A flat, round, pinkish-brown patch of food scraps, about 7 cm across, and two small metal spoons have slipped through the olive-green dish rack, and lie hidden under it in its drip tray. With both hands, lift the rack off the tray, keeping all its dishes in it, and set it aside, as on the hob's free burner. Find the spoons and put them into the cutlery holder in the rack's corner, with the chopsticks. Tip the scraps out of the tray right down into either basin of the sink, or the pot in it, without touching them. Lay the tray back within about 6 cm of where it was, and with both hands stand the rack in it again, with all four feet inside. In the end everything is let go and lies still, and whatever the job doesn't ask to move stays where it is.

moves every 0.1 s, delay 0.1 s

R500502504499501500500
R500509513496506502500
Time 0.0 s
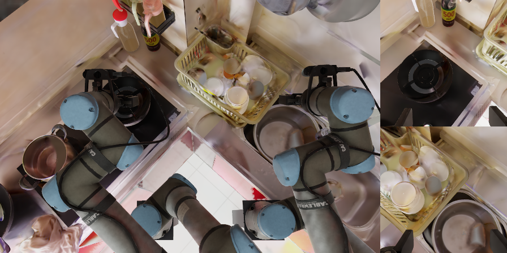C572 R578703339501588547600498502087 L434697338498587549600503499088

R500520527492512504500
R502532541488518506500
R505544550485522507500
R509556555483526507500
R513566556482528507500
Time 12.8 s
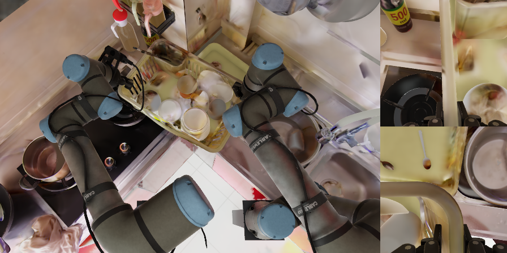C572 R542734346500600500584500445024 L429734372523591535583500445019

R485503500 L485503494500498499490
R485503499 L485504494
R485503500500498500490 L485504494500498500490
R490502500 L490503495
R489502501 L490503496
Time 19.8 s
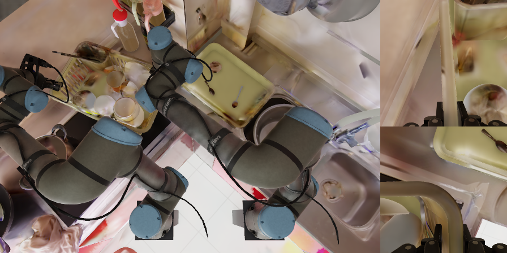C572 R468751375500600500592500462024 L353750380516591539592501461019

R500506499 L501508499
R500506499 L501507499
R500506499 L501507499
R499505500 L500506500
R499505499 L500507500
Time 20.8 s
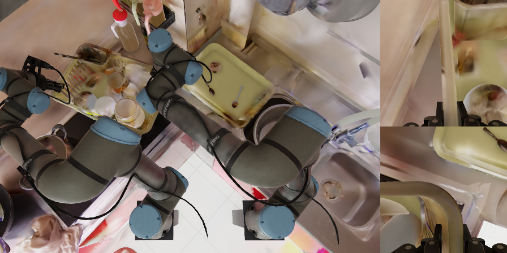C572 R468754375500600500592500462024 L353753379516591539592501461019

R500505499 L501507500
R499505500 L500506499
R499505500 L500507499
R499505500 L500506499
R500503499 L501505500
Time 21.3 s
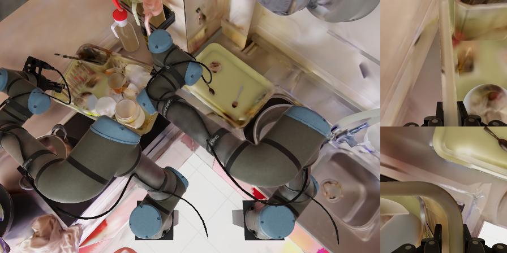C572 R468755375500600500592500462024 L353754379516591539592501461019

R500502499 L501504500
R500502499 L501504500
L501504499
L501504499
L501503499
L501503499
L501503499
R500501499500499499525 L501503499499499499530
R500501499500499499525 L501503499499499499530
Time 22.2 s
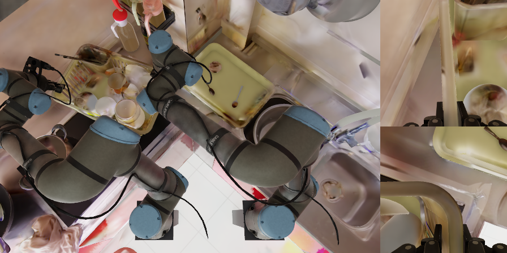C572 R468755375500600500592500462029 L353755379516591539592500462024

R500501499500499499525 L501503499500500499530
R500501501500500500515 L500502500500500500520
L500501500500500500508
hold
hold
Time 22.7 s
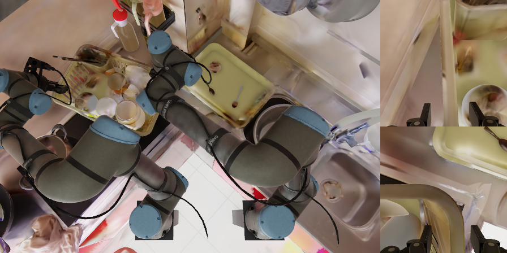C572 R468756375501600500593500462049 L353755379516591539592500462049

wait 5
R500489500 L498486494
R500479500 L495473488
R500470499 L493461481
R501470499 L492460479
R501470500499500500479 L492460475
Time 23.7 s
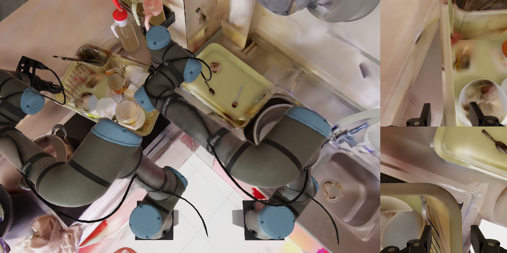C572 R468747375501600500593499462049 L351745374516591539592500462049

R502470500498500500479 L491460472
R503469501498500500482 L491460470
R504471501497500499500 L490460469
R504472501 L490460469
R504472501497500499500 L490460469
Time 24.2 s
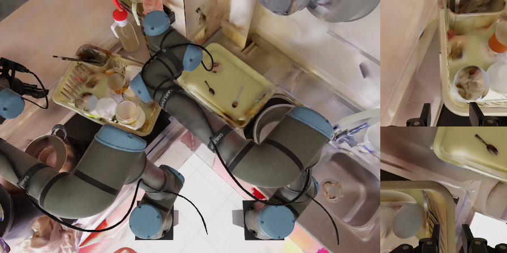C572 R469734375501600497593498462028 L347728361516591539592500462049

R505472501497500500500 L491460469
R505470502497500500500 L491460469
R503482501 L494474480
R501493500 L497488491
hold
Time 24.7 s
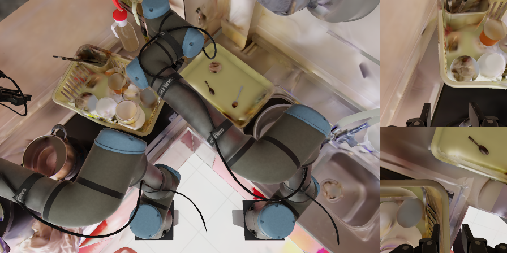C572 R471724376501600494593496462028 L343714350516591539592500462049

hold
R510513504497499500500
R537547513491499500500
R574589520483500502500
R603617517477501506500
R574581508484501505500
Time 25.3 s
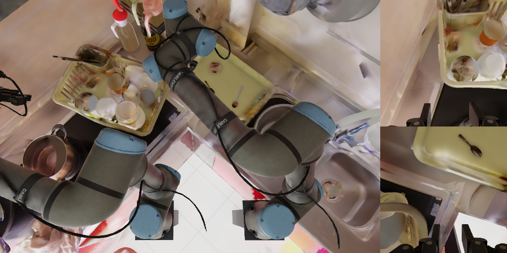C572 R492750381499597476593492464028 L343714350516591539592500462049

R573575497485501508500
R568568489487502509500
R572569486486503509500
R532531492494502504500
R508508497
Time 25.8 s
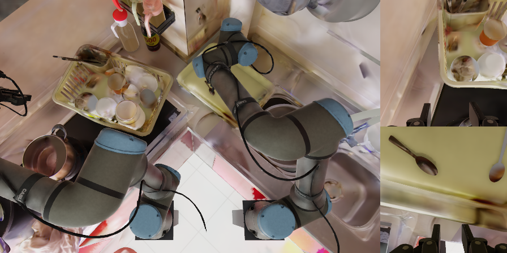C572 R520778378487590458592496462028 L343714350516591539592500462049

hold
hold
hold
R516506509499500501500
R554520526497501504500
R591534538495502506500
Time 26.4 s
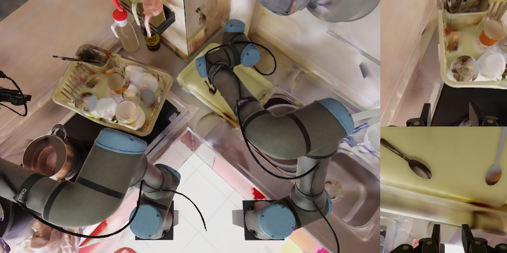C572 R526781381486589457593497462028 L343714350516591539592500462049

R589534532495502506500
R549519515497501503500
R514506503
hold
hold
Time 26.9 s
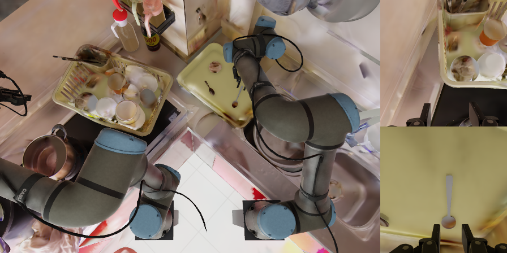C572 R549789389480586454592500461028 L343714350516591539592500462049

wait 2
R501511503
R502533508
R503543509
R503530505
R502510501
R502501500
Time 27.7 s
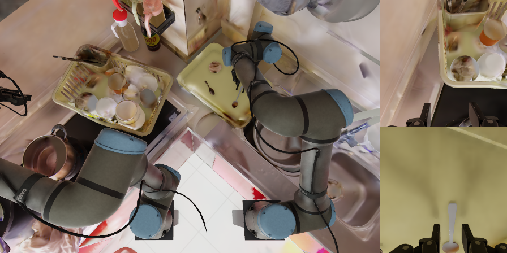C572 R549800391480587454592500461028 L343714350516591539592500462049

R501501500
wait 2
R501502500
R501503500
R501503500
R500503500
R500502500
R500503500
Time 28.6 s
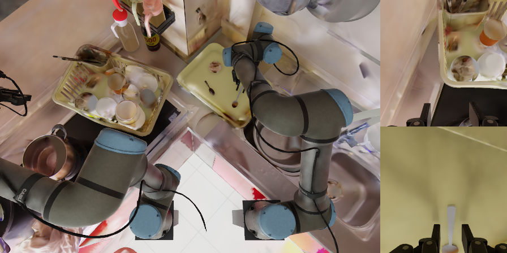C572 R549801391480587454592500461028 L343714350516591539592500462049

R500503500
R500503500
R500503499
R500503499
R500503499
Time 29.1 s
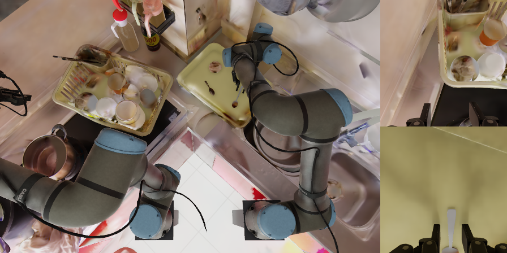C572 R549802391480587454592500461028 L343714350516591539592500462049

R500503500
R500503500
R500503500
R500500500
hold
R500499500
hold
R500499500500500500472
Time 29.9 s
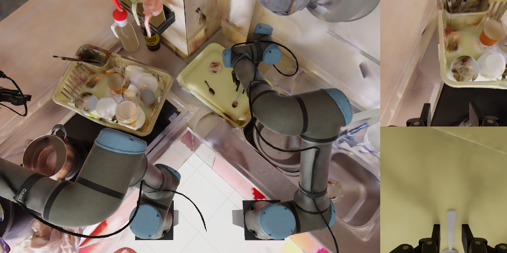C572 R549803391480586454592500461028 L343714350516591539592500462049

R500500500500500500472
R500500500500500500475
R500500500500500500491
R500500500500500500493
R500500500500500500493
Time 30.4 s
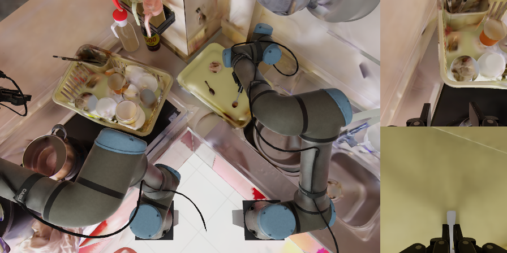C572 R549802391480586454592500461008 L343714350516591539592500462049

R500500500500500500493
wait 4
R500483500
R500467500
R499461500504496501493
R499468500508491502493
R497482499512487504493
R496490500513485504493
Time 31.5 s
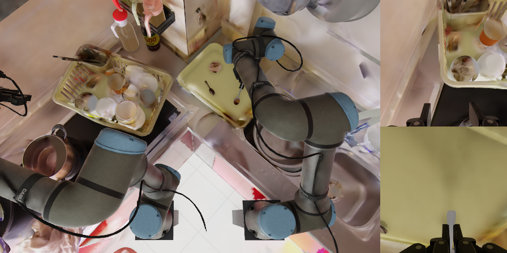C572 R549790391482589459595504469008 L343714350516591539592500462049

R496497499513485505493
R496497500513484504493
R496497499513485505493
R496497500514485504493
R496497499514485505493
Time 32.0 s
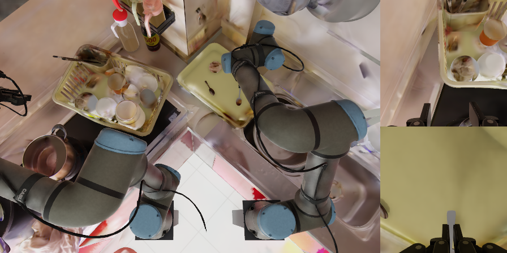C572 R548789391483595474599515494008 L343714350516591539592500462049

R496497500513484504493
R496497499513484505493
R496497500513484505493
R496497499513485505493
R495496500513485505493
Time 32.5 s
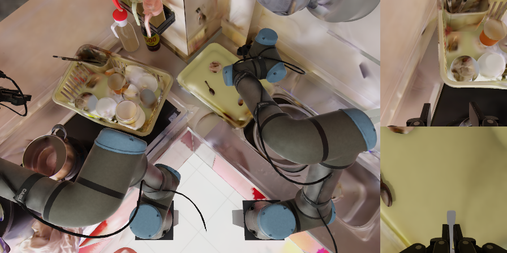C572 R547788391481598490595521522008 L343714350516591539592500462049

R495496499513485505493
R495496499513484505493
R497498499508490503493
R498499500504496502493
hold
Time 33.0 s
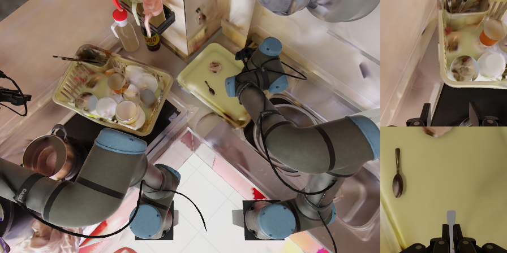C572 R546787391476597501588521542008 L343714350516591539592500462049

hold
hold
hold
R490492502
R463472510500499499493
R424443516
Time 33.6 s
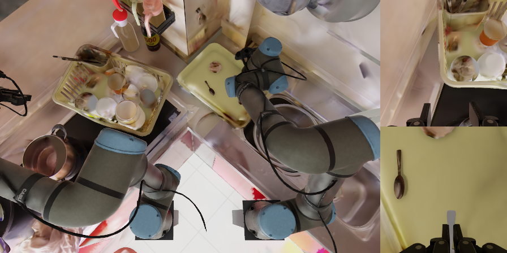C572 R542785392476597501588522541008 L343714350516591539592500462049

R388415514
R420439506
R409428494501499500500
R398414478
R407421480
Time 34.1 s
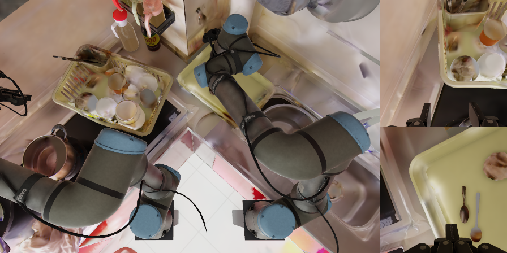C572 R498750393477597501588521543001 L343714350516591539592500462049

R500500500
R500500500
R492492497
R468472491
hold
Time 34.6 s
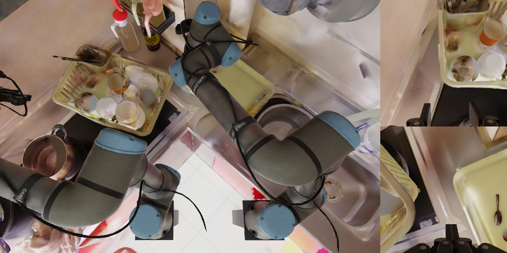C572 R488741390477597501588521543001 L343714350516591539592500462049

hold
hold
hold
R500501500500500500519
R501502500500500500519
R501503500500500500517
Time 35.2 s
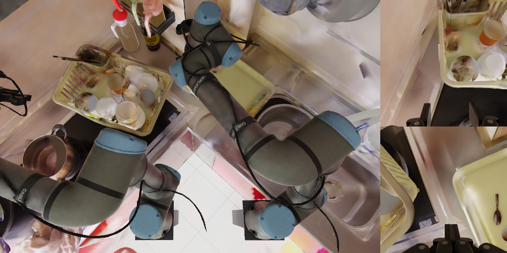C572 R488742390477597501588521543016 L343714350516591539592500462049

R502503500
R502503500
R502503500
R501503501
R501502501
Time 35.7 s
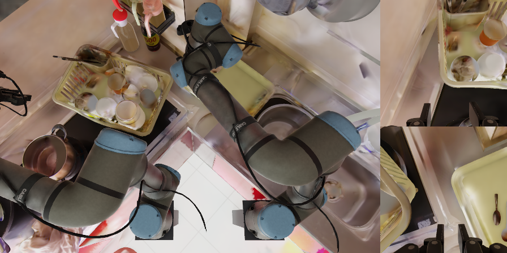C572 R489743390477597502588520543019 L343714350516591539592500462049

R502503500
R502503500
R502503500
hold
hold
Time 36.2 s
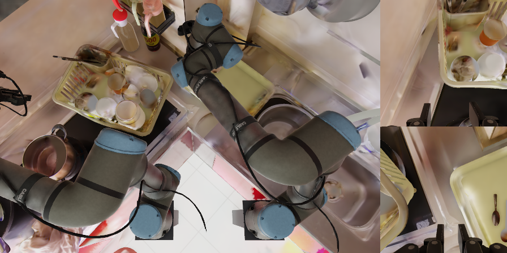C572 R489744391477597502588520543019 L343714350516591539592500462049

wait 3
R508516504498499496500
R529552514492497486500
R557594522483493475500
R578615521476489469500
R580607512475488472500
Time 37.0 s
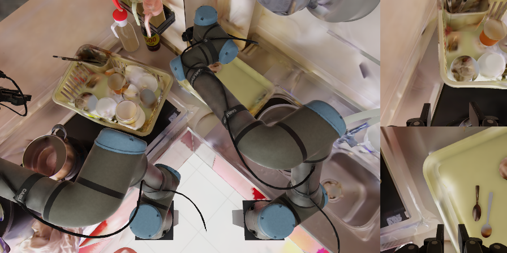C572 R506771396502599483588506547019 L343714350516591539592500462049

R560575504481490480500
R529535501491495491500
R507508501498498497500
hold
hold
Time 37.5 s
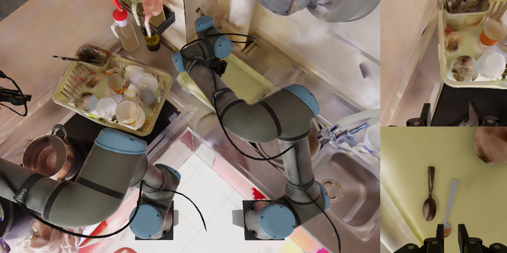C572 R521790398521593469584500554019 L343714350516591539592500462049

hold
hold
R500511500
R501535500
R502545499
R502532499
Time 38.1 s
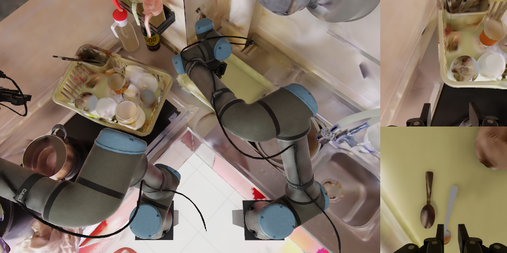C572 R521799397521593469584500554019 L343714350516591539592500462049

R501510500
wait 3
R501502500
R501502500
R501503500
R501503500
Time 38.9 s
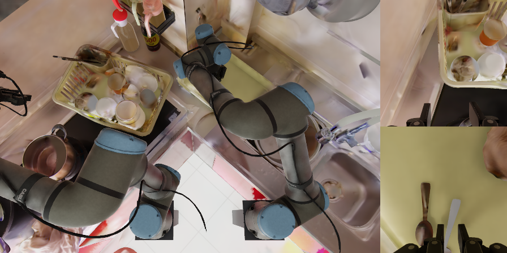C572 R521802397521593469584499554019 L343714350516591539592500462049

R500503500
R500503500
R500503499
R500503499
R500502499
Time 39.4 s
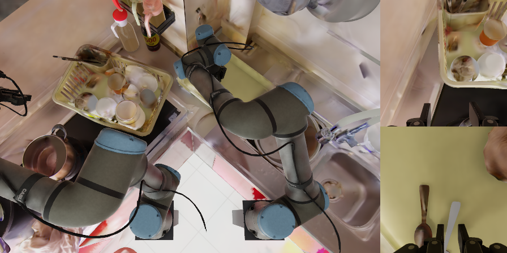C572 R522803397521593469584499554019 L343714350516591539592500462049

R500500500
hold
R500499500
R500498499
R500497499
R500497499
R500499500
hold
R500500500
R500501500
R500502500
R500503500
R500503500
R500500500
hold
R500499500
hold
R500499500500500500481
R500500500500500500481
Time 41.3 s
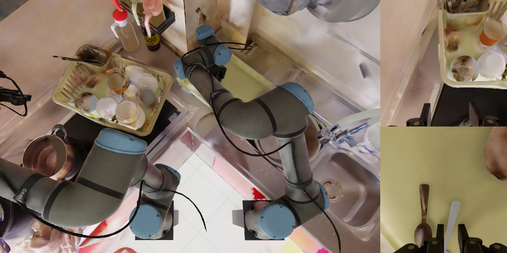C572 R522803397521593469584499554013 L343714350516591539592500462049

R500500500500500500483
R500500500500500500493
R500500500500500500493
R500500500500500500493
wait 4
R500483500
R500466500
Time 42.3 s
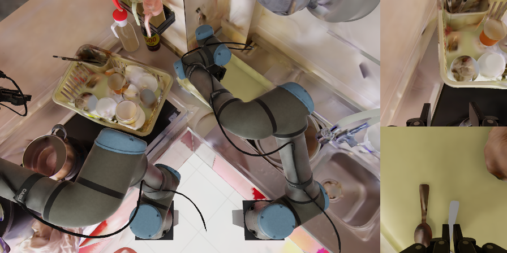C572 R522802397521593469584500554008 L343714350516591539592500462049

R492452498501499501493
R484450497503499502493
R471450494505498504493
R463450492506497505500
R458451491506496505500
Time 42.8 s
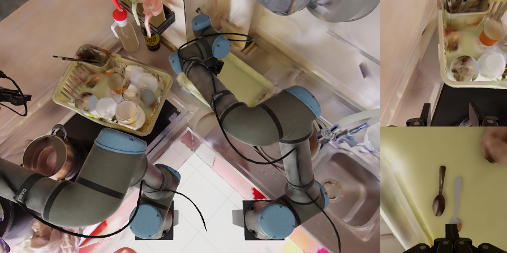C572 R512779395518595474582500557001 L343714350516591539592500462049

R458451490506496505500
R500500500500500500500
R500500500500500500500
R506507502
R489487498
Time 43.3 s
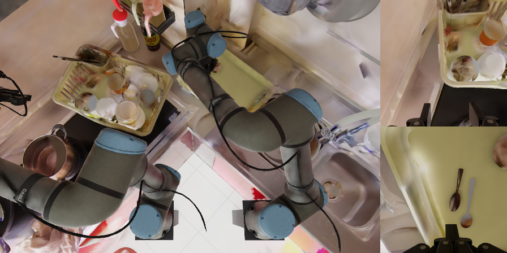C572 R506773394516596477581500558001 L343714350516591539592500462049

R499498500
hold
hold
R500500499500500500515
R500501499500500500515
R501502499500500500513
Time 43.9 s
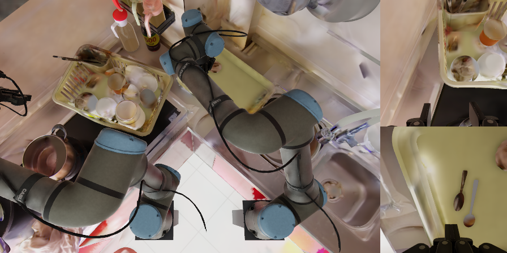C572 R506773394516596477581500559015 L343714350516591539592500462049

R501502500
R502502500
R502502501
R502502500
R501502500
